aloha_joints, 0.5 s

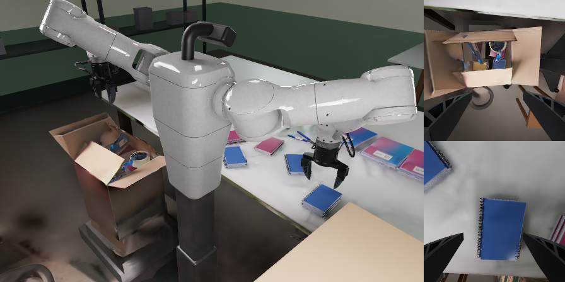R joints 27 -34 -56 -115 147 36 -46, 337 -256 82, 4 -5 -100, 14 -99 5, 89. L joints 35 62 -3 -108 -48 44 -60, -21 587 230, -2 0 -100, 10 -99 0, 90. Camera -534 -645 779, 58 63 -52, 74 -68 0
[0.608, 1.077, -0.058, -1.881, -0.833, 0.760, -1.052, 1.00, 0.472, -0.596, -0.978, -1.999, 2.574, 0.620, -0.800, 0.99]

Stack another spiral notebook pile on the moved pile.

[0.608, 1.077, -0.058, -1.881, -0.833, 0.760, -1.052, 1.00, 0.543, -0.504, -1.069, -2.022, 2.592, 0.607, -0.777, 1.00]
